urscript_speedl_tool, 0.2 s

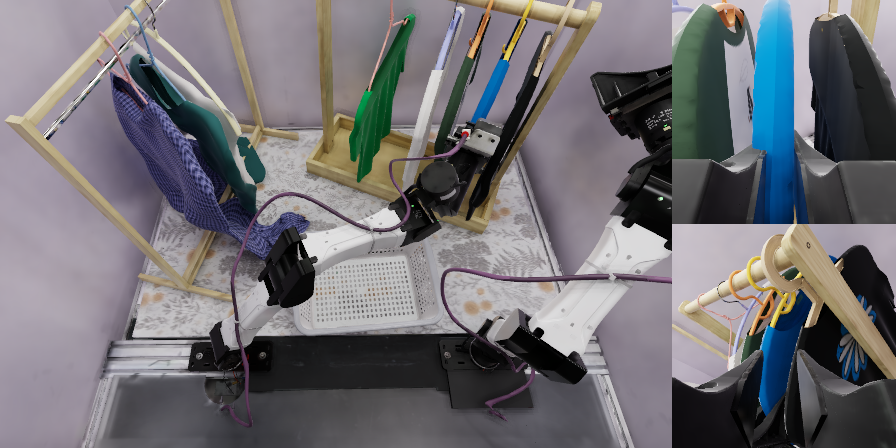R 406 380 477, -1 -8 100, 76 65 6, 29. L 269 537 545, 43 -34 84, 90 6 -44, 14. Camera 943, -2 86 52, 100 2 0

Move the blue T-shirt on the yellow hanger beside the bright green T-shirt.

speedl(in_tool([0.000, 0.000, 0.000, 0.00, 0.00, 0.00]), a=5) # right
rq_move(173) # right
speedl(in_tool([-0.003, 0.001, -0.002, 0.00, -0.03, 0.00]), a=5) # left
rq_move(255) # left
